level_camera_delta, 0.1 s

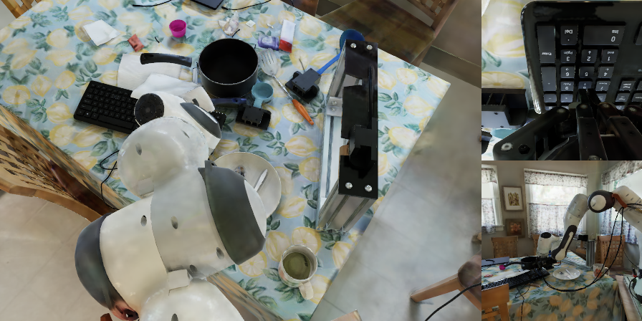R -114 908 589, 20 86 47, -95 4 31, 0. Camera 971, 0 89 45, 100 0 0

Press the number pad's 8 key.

R499499499500500500501
